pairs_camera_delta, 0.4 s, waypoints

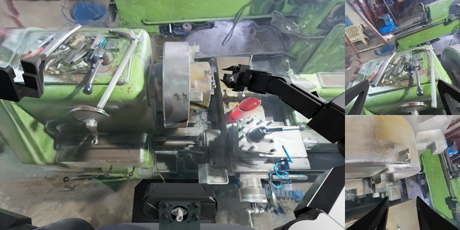R 219 -170 724, -58 -33 75, 14 -94 -31, 39. L -301 -117 319, -2 -72 69, 95 20 24, 99. Camera 547, 0 -41 -91

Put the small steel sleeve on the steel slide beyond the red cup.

R: position x=+9 y=+42 z=+58 rotation rx=-7.3 ry=+1.9 rz=-7.6 grip=+1 | L: grip=-1
